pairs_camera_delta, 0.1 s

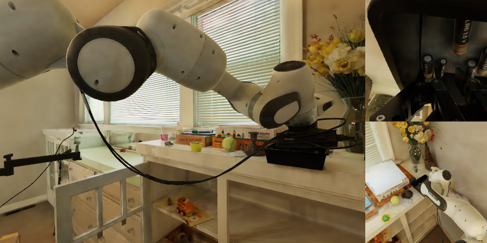R 428 111 607, 48 72 49, -78 11 61, 26. Camera 164, -2 -100 -3

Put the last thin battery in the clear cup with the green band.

position x=+0 y=-1 z=+0 rotation rx=-0.4 ry=-0.1 rz=+0.2 grip=-1
